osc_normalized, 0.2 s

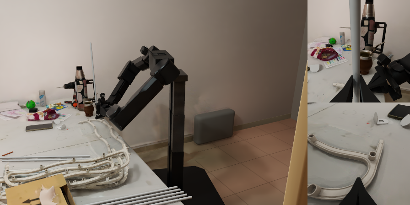R 526 -250 25, 69 57 -45, 64 -77 2, 0. L 515 -155 159, 48 -88 0, -88 -48 3, 9. Base. Camera 467 1899 910, -15 -93 -34, -99 16 0

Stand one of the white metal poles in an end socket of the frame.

[0.000, 0.000, 0.000, 0.000, 0.000, 0.000, 1.00, 0.136, -0.274, 0.001, -0.012, -0.020, -0.116, 1.00, 0.000, 0.000, 0.000]
